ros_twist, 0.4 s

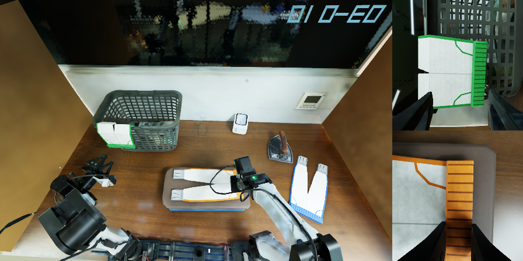R 256 -205 96, 39 -1 -92, 0 -100 1, 27. L 323 401 200, 92 -40 -3, -4 -1 -100, 58. Camera -63 -19 862, 65 2 -76, 1 -100 -2

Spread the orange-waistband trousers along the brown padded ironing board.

right_twist: {linear: {x: -0.001, y: 0.000, z: 0.001}, angular: {x: -0.01, y: -0.02, z: 0.00}}
right_gripper: {position: 0.044}
left_twist: {linear: {x: 0.000, y: 0.000, z: 0.000}, angular: {x: 0.00, y: 0.00, z: 0.00}}
left_gripper: {position: 0.058}
